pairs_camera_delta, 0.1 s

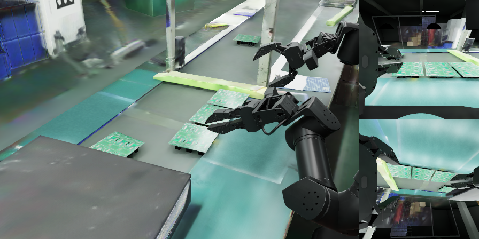R 281 -164 1297, -79 40 46, -56 -78 -28, 108. L 99 13 1115, -79 17 59, 39 88 26, 15. Camera 664, -1 -87 -50

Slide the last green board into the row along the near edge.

R: position x=+0 y=+0 z=+0 rotation rx=-0.1 ry=+0.0 rz=+0.0 grip=-1 | L: position x=+0 y=+0 z=+0 rotation rx=-0.1 ry=+0.1 rz=+0.0 grip=+1
